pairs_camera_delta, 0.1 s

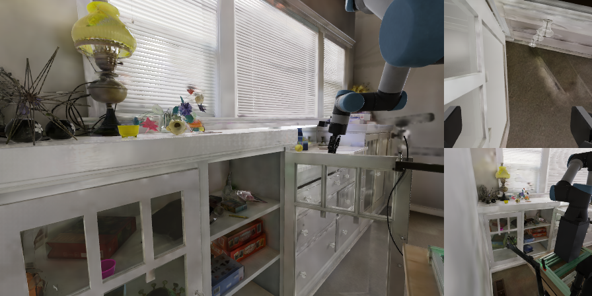R 523 37 1029, -13 97 21, 58 -10 81, 85. Camera 421, -2 -99 -11

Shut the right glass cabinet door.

position x=-8 y=-2 z=-13 rotation rx=+1.5 ry=+1.7 rz=+2.0 grip=+1
